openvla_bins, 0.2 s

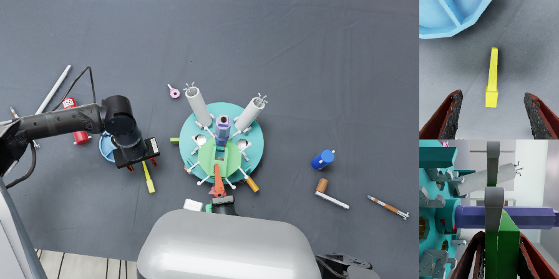R 22 77 902, -14 -95 27, 0 -27 -96, 22. L -172 73 995, 9 52 85, 95 -31 9, 52. Camera 1027, 0 -26 -96

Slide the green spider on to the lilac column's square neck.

128 126 128 128 128 128 25 128 128 128 128 128 128 160
